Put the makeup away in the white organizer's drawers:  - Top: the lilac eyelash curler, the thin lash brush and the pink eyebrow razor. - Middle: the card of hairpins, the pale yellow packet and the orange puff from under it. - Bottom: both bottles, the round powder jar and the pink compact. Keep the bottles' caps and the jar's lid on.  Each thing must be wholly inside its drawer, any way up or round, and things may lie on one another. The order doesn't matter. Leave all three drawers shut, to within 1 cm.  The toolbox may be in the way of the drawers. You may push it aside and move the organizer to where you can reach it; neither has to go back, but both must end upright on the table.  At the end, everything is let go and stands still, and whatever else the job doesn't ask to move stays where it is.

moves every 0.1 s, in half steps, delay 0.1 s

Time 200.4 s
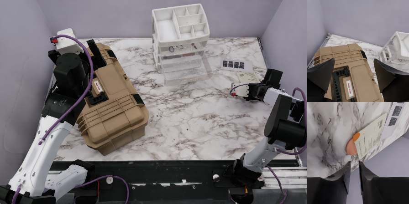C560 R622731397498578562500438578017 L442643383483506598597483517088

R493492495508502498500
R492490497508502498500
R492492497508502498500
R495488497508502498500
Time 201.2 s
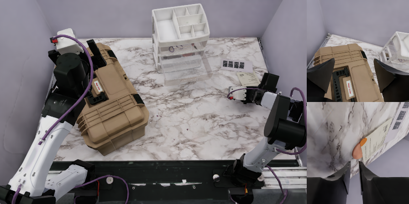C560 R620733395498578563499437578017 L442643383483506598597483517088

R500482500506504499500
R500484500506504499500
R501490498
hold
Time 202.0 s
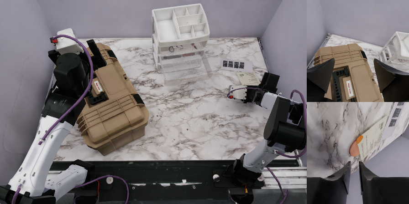C560 R620731395500576565500435576017 L442643383483506598597483517088

R501520498
R501528498
R503532499
R504534501
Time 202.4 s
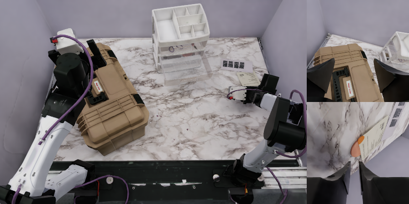C560 R620732395500575566500434575017 L442643383483506598597483517088

R503538499
R501534498
R501528498
R503524507
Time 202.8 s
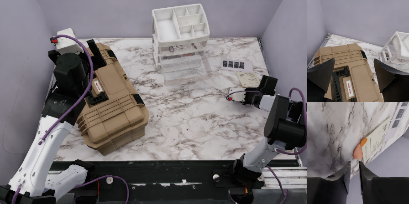C560 R620734395501575566500434575017 L442643383483506598597483517088

R501522516
R501522523
R503514531
R503506531
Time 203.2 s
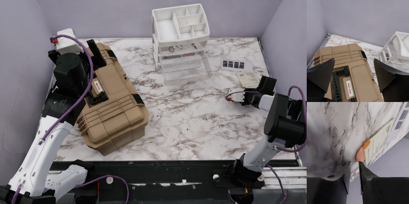C560 R620736397500575566500434575017 L442643383483506598597483517088

R502506528
R502508526
R501506530
R503508531
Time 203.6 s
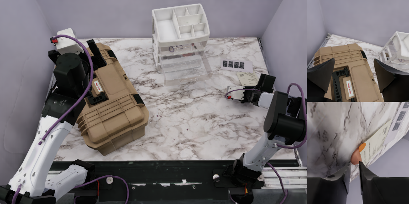C560 R620736399501575566500434575017 L442643383483506598597483517088

R501508530
R502508526
R502508518
R501508513
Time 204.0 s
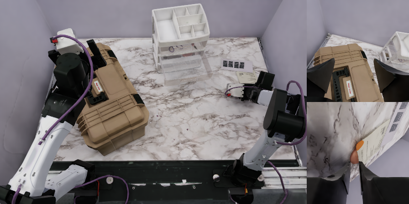C560 R621736402501575567500433575017 L442643383483506598597483517088

R502510508
R502510508
R500510507
R499506502
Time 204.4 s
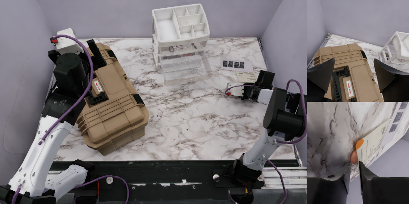C560 R621736404501575566500434575017 L442643383483506598597483517088

R497506498
R498506496
R498506496
R498506496
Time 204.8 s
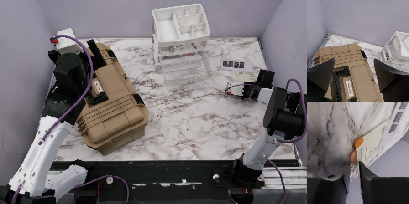C560 R621736404501575566500434575017 L442643383483506598597483517088

R498506496
R498506496
R498506496
R498506496
R498506496
R498506496
R498506496
R498506496
R498506496
R498506496
R498506496
R498506496
R498506496
R498506496
R498506496
R498500489
R499494484
R478490482499502502500
R461490483499504502500
R455488484499506502500
R456490487499506502505
R470490491501508503505
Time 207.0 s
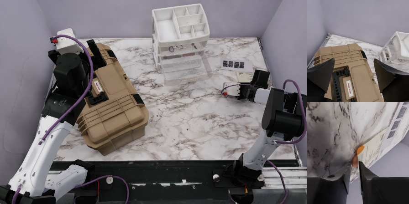C560 R615736404500576565499435576018 L442643383483506598597483517088

R477492491501508503500
R478494490501508503500
R484494489501506503500
R490498490502506504500
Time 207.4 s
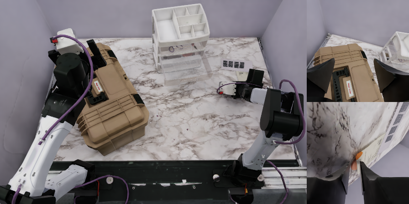C560 R612736404502576565499435576021 L442643383483506598597483517088

R495504494502504504500
R496504495501504506500
R496504499
R497504505
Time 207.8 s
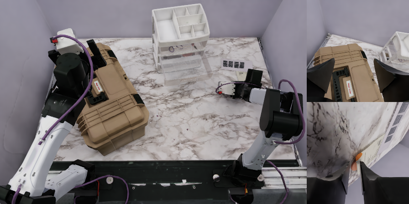C560 R611736404502576565500435576021 L442643383483506598597483517088

R497504505
R497504505
R496504502
R497504501
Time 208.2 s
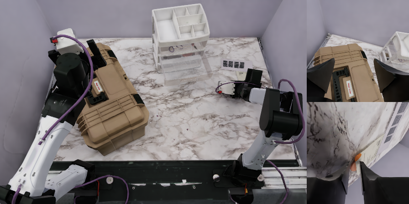C560 R611736405503576565501435576021 L442643383483506598597483517088

R498504499
R497504498
R497504498
R497504498
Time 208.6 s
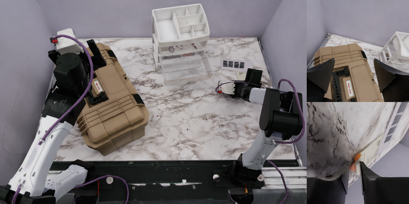C560 R611736405503576565502434576021 L442643383483506598597483517088

R497504505
R498504513
R496506519
R496506519
R497508508497500501493
R498510499497500501493
